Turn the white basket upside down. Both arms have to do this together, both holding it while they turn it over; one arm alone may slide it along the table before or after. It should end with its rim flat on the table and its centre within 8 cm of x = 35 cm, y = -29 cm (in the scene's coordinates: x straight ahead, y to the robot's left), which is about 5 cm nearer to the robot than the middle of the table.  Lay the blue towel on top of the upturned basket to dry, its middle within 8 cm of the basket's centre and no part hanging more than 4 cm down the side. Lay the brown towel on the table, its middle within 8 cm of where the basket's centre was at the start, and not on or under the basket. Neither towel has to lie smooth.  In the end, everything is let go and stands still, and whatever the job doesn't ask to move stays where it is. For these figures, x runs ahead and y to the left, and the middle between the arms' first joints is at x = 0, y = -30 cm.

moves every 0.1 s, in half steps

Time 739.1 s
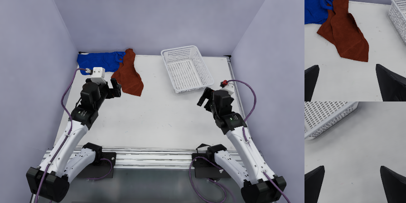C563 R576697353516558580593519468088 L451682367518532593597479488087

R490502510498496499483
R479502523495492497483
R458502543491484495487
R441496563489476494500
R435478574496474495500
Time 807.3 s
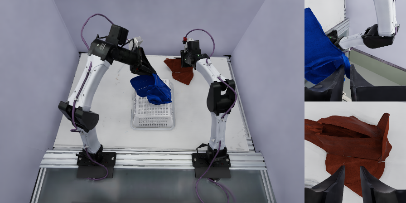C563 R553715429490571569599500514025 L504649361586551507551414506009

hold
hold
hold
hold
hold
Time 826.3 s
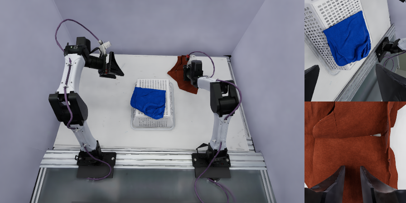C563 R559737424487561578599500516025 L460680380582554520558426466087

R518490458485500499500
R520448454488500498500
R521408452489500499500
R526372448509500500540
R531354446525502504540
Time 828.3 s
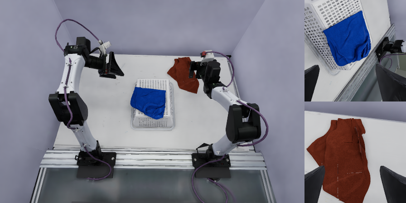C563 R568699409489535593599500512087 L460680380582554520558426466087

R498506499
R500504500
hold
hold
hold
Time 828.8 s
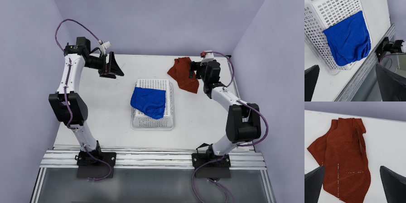C563 R567699409488535593599500512087 L460680380582554520558426466087

hold
hold
hold
hold
hold
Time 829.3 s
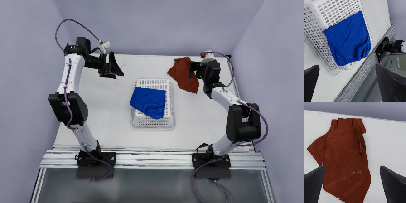C563 R567699409488535593599500512087 L460680380582554520558426466087

hold
hold
hold
hold
hold
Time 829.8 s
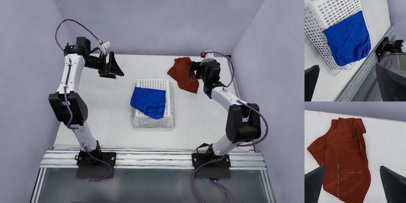C563 R567699409488535593599500512087 L460680380582554520558426466087

done
